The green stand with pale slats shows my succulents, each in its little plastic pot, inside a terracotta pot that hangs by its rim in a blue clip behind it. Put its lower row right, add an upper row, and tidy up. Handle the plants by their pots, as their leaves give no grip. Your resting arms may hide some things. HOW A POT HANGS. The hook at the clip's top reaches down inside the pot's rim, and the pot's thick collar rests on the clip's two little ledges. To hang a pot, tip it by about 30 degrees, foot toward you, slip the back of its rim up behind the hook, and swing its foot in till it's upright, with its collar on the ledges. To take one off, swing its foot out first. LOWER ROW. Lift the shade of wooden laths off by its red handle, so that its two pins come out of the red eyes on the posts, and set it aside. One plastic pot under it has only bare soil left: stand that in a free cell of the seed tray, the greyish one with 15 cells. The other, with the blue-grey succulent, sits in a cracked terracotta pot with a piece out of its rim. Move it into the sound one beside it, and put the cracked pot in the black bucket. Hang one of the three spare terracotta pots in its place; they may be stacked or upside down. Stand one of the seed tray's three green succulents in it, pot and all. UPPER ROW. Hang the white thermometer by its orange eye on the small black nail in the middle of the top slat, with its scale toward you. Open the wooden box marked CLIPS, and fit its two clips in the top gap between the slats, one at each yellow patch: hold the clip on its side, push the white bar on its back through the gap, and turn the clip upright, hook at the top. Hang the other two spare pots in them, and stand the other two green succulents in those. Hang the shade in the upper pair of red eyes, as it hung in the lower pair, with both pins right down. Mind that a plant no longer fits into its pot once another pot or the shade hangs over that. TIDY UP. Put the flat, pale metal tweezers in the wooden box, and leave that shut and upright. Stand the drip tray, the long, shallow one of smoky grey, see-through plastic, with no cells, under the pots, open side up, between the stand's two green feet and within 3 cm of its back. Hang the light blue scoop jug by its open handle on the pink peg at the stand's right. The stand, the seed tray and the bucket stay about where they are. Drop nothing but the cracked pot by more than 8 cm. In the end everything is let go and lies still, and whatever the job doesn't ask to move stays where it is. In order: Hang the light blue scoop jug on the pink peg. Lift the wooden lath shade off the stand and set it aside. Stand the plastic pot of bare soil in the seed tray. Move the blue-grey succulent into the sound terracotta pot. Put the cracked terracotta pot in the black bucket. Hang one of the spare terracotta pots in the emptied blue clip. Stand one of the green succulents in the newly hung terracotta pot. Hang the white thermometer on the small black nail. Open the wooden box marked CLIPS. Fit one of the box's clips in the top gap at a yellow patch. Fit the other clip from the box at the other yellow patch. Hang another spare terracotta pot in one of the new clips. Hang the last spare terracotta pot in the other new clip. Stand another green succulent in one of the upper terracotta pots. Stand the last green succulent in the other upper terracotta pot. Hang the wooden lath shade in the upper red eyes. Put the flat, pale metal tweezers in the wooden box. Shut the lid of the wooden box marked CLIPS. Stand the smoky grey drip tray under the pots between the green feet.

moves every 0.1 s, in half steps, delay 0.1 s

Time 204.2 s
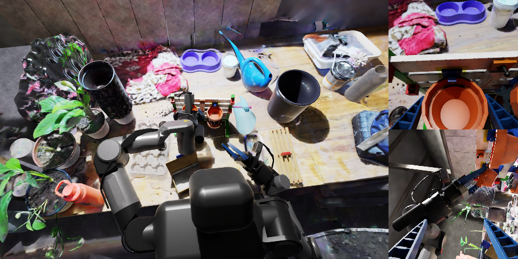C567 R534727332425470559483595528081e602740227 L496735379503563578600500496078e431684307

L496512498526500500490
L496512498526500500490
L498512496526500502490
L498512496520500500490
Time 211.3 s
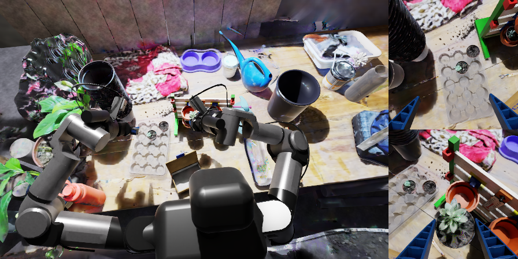C567 R504720363461576552577497563056e588694319 L431709347512586549597500477092e395662258

R605494533517566514490
R603500531517564514490e543484482
R560504517511536507490e529480489
R523500506504508498490
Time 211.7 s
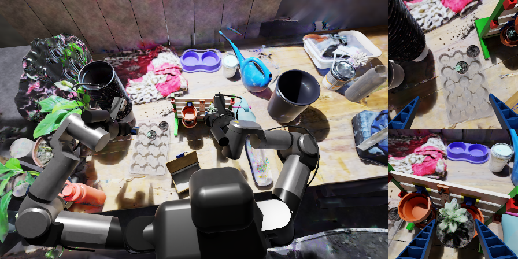C567 R523719369482566573597501524056e596694316 L431709347512586549597500477092e395662258

hold
hold
R502496502
R502496502
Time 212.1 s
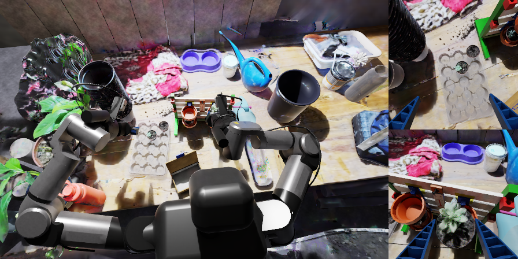C567 R525720369483566574597500522056e597693315 L431709347512586549597500477092e395662258

hold
hold
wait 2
R501508516
R503516532
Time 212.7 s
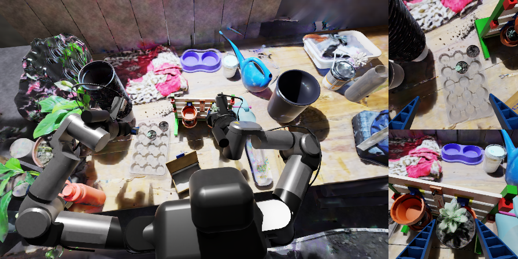C567 R525719369483565574598500522056e597693315 L431709347512586549597500477092e395662258

R507528534
R507534528e510502495
R503540516e510504495
R505538510
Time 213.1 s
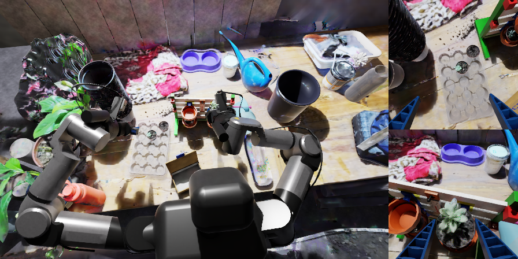C567 R525724376482565574597501523056e598694314 L431709347512586549597500477092e395662258

R502536504
R502536502
R500532500
R498532500
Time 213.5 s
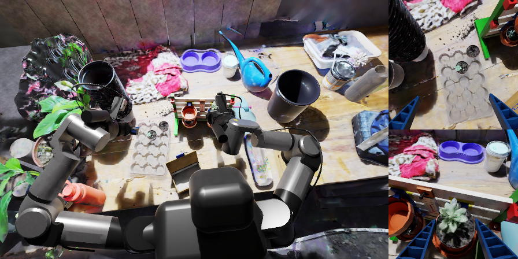C567 R526730377483565574598500522056e599696314 L431709347512586549597500477092e395662258

R498520500
R500512498
R498504498
R500504498
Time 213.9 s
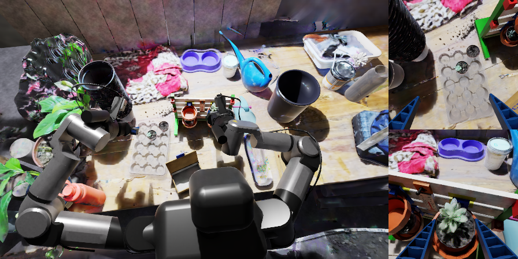C567 R526732377483565574598500522056e599698313 L431709347512586549597500477092e395662258

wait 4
R498502500502500500514 L510538525493478515500
R498500500502500500514 L523576550488454527500
R504482476500500500512 L544604540494460521500
R512460453 L538608525505466512500
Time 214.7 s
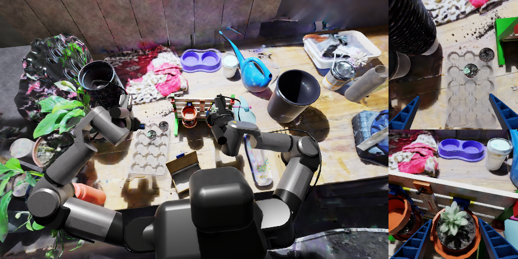C567 R525733376483565574598500522067e600698313 L433718353492588546599510499092e399665271

R536462451502510502500 L527616506510472501494
R558480457502520502500 L530622495516478497494
R583518464498532500500 L525622490518478494489
R598540471498540500500e532484479 L531624485516480495492
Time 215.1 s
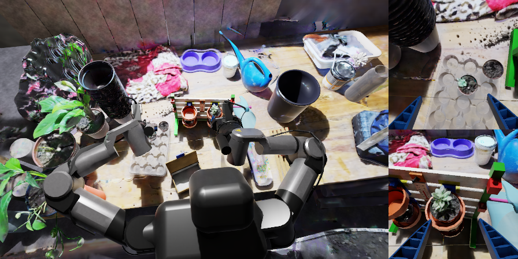C567 R534728366490565575599502512068e603695312 L439740356481582553597509522085e401673281

R602554469495546494500e519484490 L529624485516478495489e511588535
R601552467495548488500 L529624485515478493493e519602534
R591554460495552488500 L519580486508488495500
R586558452493556487500e453390530 L509532487
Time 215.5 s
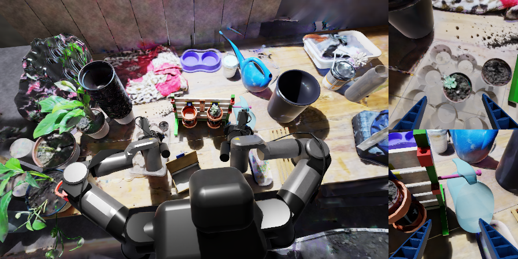C567 R554740359518568571597499477068e604692311 L444762355475576560593500538073e404688287

R595546457494558480500e442394529
R593540461496558482500 L504502498
R591544462497558488500
R595548459497558492500
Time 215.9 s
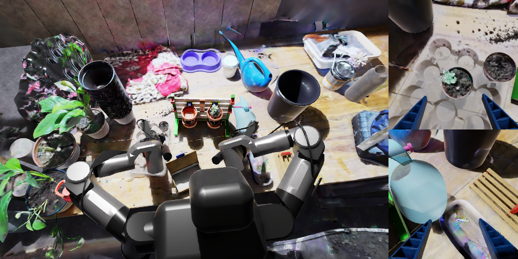C567 R572751349551569552578489438068e596678315 L444764355475576560592501538073e404690288

R599546461500558496500
R601546461504558500500e525506488
R607542462509560505492e540498478
R607536466511558507492
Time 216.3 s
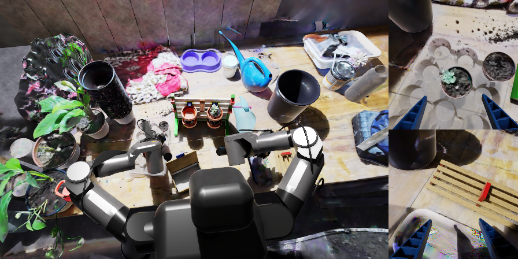C567 R589760341567568530550488414068e598680315 L445764355475576560593501538073e404690288

R612536468513558507470
R611538466513558509474
R568522478509536505485
R527506490502512500500
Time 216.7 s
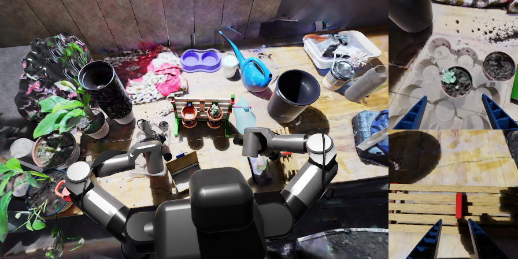C567 R612768334570571507510499401037e609680307 L445764355475576560593501538073e404690288

hold
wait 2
L495518516
L493534533498502498500
L491536529
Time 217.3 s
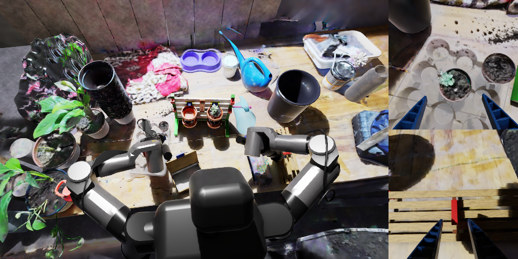C567 R613768334570571505507500400036e611680306 L445766357476576560593500537073e405691288

L490526521
L491522517
L491522517
L495514511500500502460
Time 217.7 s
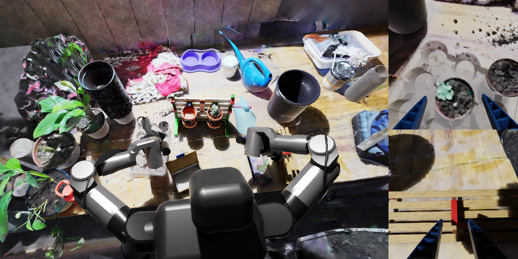C567 R613768334570571505507500400036e611680306 L443771361476577559593500537073e406694289

L498504502500500502460
L498500500500500500460
L498500500500500500460
L498500500500500500460
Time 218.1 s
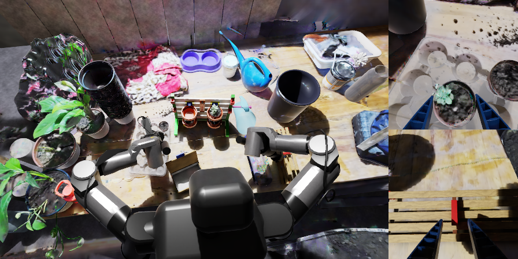C567 R613768334570571505507500400036e611680306 L443772362476577560593500537054e406695289

L498500500500500500460
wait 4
L500484500
L500468500
L503440506
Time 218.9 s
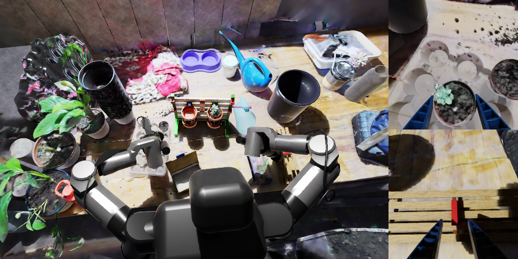C567 R613768334570571505507500400036e611680306 L442772361476577559593501537054e406694289

L503422506
L521406510504504500490
L541400512502508500490
L560394515502514500490
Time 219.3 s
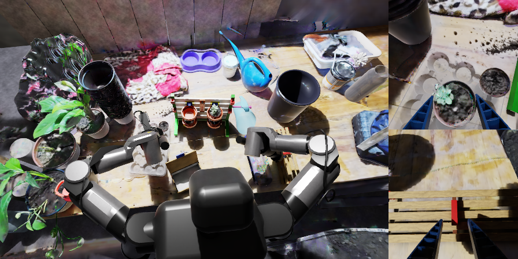C567 R613768334570571505507500400036e611680306 L444757362476577559593501536054e406686289

L568392516504516500490
L574394515504516498490
L576396515502516498490
L584404518502520500490
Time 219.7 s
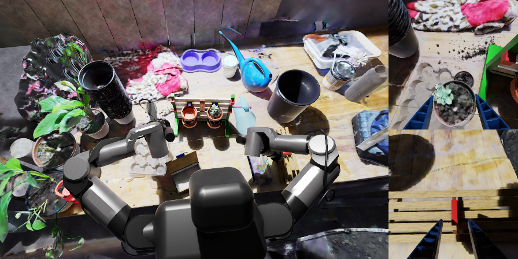C567 R613768334570571505507500400036e611680306 L455739363482577561596501527054e409679292

L592412520504522500490e549476536
L604436519502524500490e558486539
L614454518502524498490
L620474517502526498490
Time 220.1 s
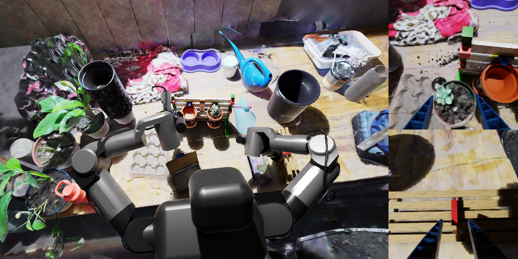C567 R613768334570571505507500400036e611680306 L476722367493577563599501510054e420673300

L622486519502528500490
L575494511500518500490
L524496504
L500496502
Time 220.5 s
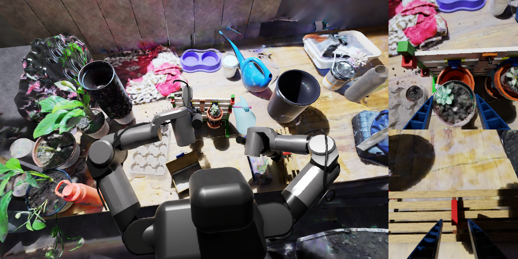C567 R613768334570571505507500400036e611680306 L494720370502577564600501496054e431673306

hold
hold
hold
hold
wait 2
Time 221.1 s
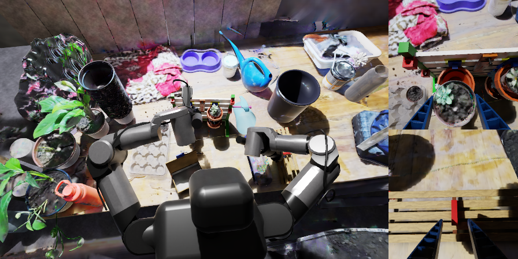C567 R613768334570571505507500400036e611680306 L494720370502577564600501496054e431673306

hold
L503508516
L505516532
L503526532
L500532524500498500490
L499538514
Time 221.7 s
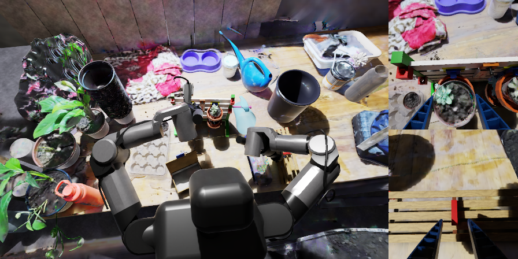C567 R613768334570571505507500400036e611680306 L495722375503576564600500496054e433675307

L499542508
L498538504
L498532502
L498530502
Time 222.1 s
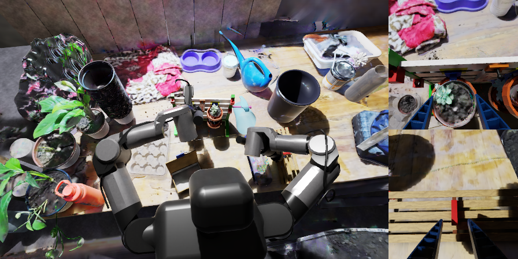C567 R613768334570571505507500400036e611680306 L495729377502576565600500496054e433678308

L498530500
L500520498
L500510498
L500504498
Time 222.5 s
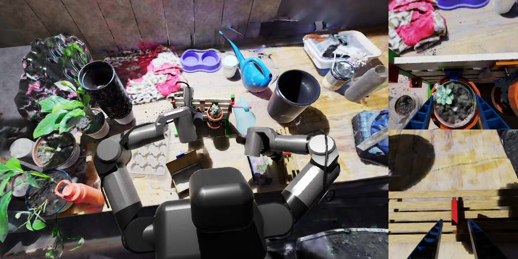C567 R613768334570571505507500400036e611680306 L495733378502577564600500496054e433680308

L500504498
L500504498
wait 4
L500500500500500500515
L500500500500500500515
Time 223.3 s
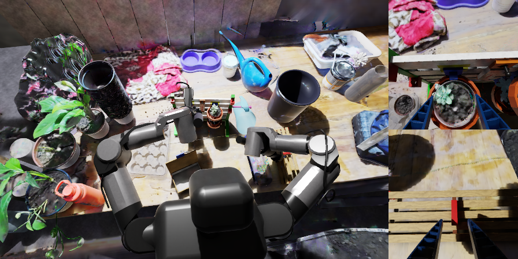C567 R613768334570571505507500400036e611680306 L495733377502577564600500496054e433680308

L500500500500500500513
hold
hold
hold
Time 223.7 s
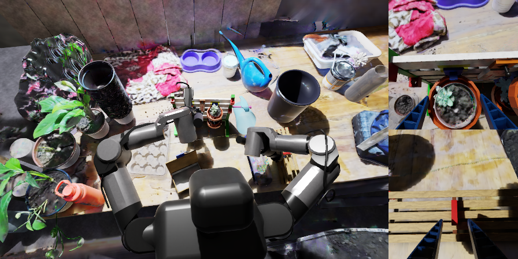C567 R613768334570571505507500400036e611680306 L495733377502577564600500496068e433680308

hold
L498476480
L498450460
L476442452500506500500
L451454452500514500500
L416478455498520500507
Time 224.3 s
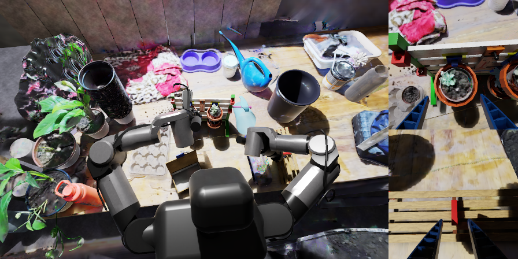C567 R613768334570571505507500400036e611680306 L492726369504577563600500493068e427676304

L398496457496524500507
L386504458494524503509
L388502460496524500506
L388500460496524500509
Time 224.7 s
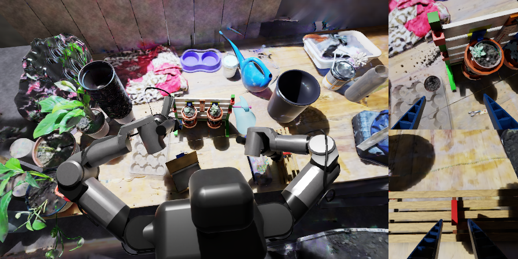C567 R613768334570571505507500400036e611680306 L475724361514579560597501476076e408674290

L384502458494524501506e435490383
L388502458494524501508e452484388
L384502460496522500506
L428502478498510500500
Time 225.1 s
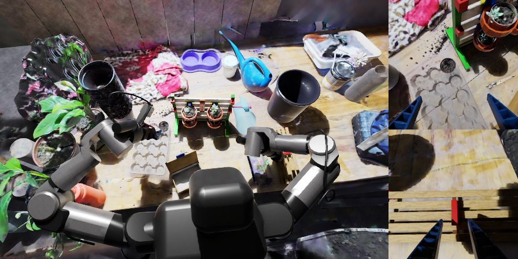C567 R613768334570571505507500400036e611680306 L451725351526581552589501454088e394671266

L471500495
hold
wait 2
R516516503502500498500
R533532505502500496500
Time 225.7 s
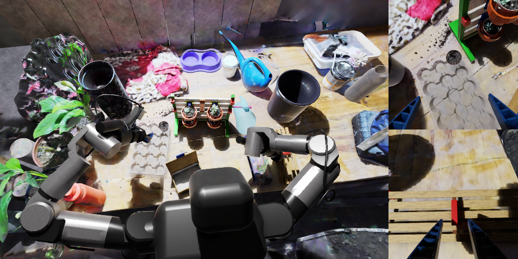C567 R614769334571571506508500400036e611681306 L445725349527582551588500452090e393669259

R532534499
R522526498
R518520500
R520518500e513522489
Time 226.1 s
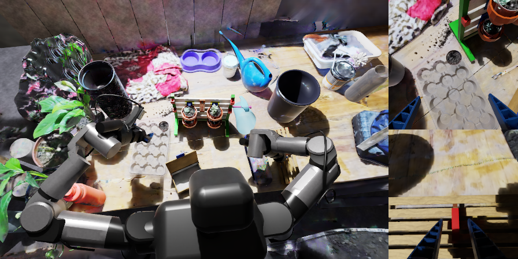C567 R619774335572570506508500400036e612683305 L445725349527582551588500452090e393669259

R514510501500502500464e511518491
R506506495500504500464
R500500500500500500478
R500500500500500500491
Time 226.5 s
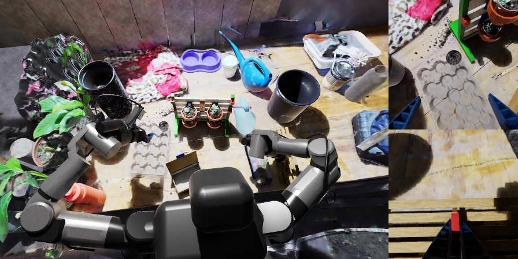C567 R621776335572569505507500400010e613685304 L445725349527582551588500452090e393669259

R500500500500500500491
R500500500500500500491
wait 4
R500466500
R500430500
R484412503502498504491
R466414501503496510491
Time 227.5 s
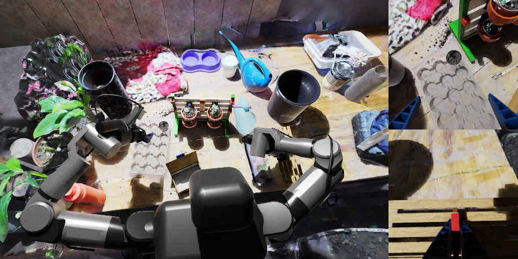C567 R622770334572569505507499400010e614682303 L445725349527582551588500452090e393669259

R431428496504492518491
R405438495504490526491
R391444494503486528491
R393440494505486528491
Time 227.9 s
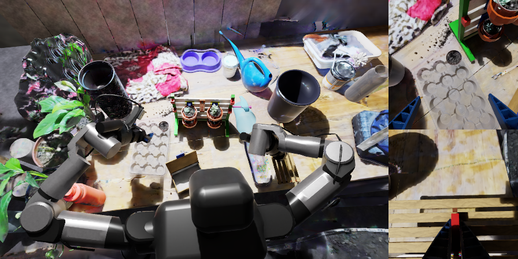C567 R609756332563577508512500401010e616674300 L445725349527582551588500452090e393669259

R396436499504478524491
R398430507502470522491e480450500
R403422517501458516491e476446500
R408414526501448512491
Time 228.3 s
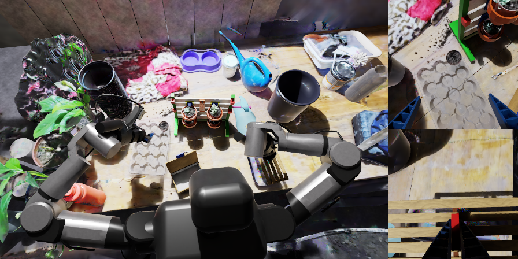C567 R588744330547587515526503403010e614666299 L445725349527582551588500452090e393669259

R417410536501438506491
R424408543502432502491
R430408547502428498491
R434410548502428496491
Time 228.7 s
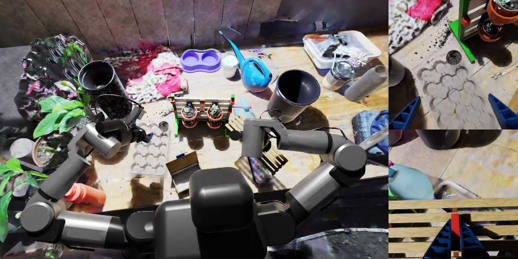C567 R570725337531589533569502428010e610658299 L445725349527582551588500452090e393669259

R426418553506432495491
R417426554508434495491
R402444553512442495491
R394458552514454495491
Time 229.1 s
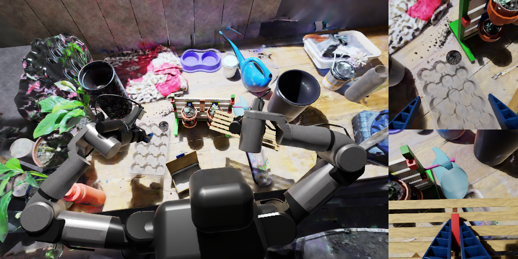C567 R557712346517588545594500465010e607654299 L445725349527582551588500452090e393669259

R388482546516468497491
R385498543520478498491e422510551
R385514537520486498491e413518554
R384524533518490500491
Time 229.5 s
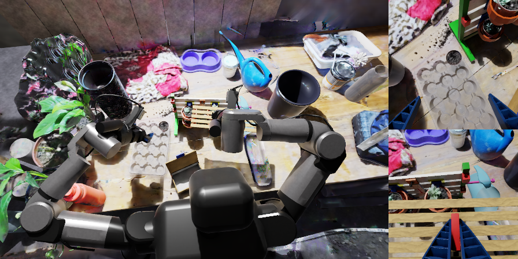C567 R533707358506580560600500490010e591654309 L445725349527582551588500452090e393669259

R386524532520492498491
R387524534520492498491
R431514518512494499491
R478506504
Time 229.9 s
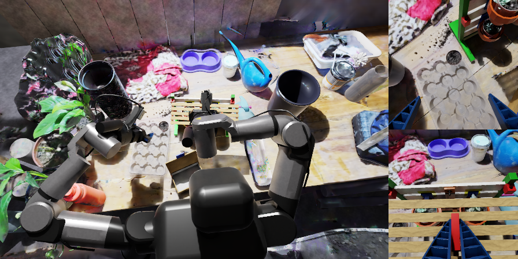C567 R511712364503571570600500496010e574657316 L445725349527582551588500452090e393669259

hold
R500496502
R500496502
R498496502
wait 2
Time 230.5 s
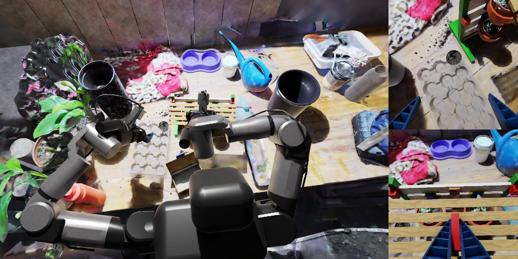C567 R510712365503571571600500496010e572657316 L445725349527582551588500452090e393669259

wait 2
R502502520
R502502542
R505506552
R505508552
